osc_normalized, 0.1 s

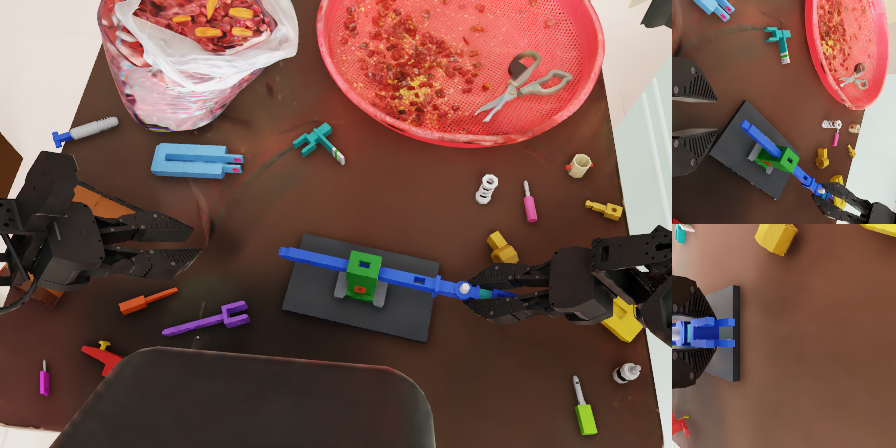R 353 -218 75, 10 70 -71, -99 15 0, 22. L 349 171 179, 37 -64 -67, -86 -50 0, 26. Camera 73 -45 819, 45 4 -89, 9 -100 0

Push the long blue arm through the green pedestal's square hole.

[0.003, 0.017, -0.001, 0.000, 0.000, 0.000, 0.81, 0.000, 0.000, 0.000, 0.000, 0.000, 0.000, 0.50]
